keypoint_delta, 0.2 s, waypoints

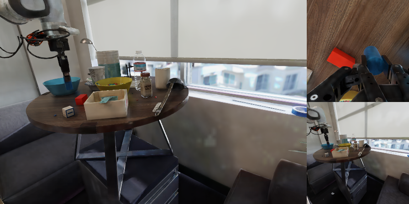R -385 137 698, 1 100 -1, -53 1 85, 29. Camera 240, -2 36 93, 100 5 0

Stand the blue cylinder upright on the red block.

R499502500482500527513499477
